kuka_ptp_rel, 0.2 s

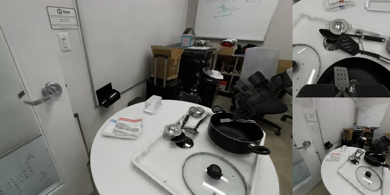R joints -26 122 76 -15 -36 -41, 441 -127 168, 60 37 -71, 45 -89 -8, 4. Camera 346 590 579, 62 -64 -46, -71 -70 1

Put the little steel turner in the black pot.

PTP_REL {A1 -0.60, A2 -0.16, A3 -0.08, A4 -0.60, A5 0.27, A6 -0.25}
GRIP(0.0)
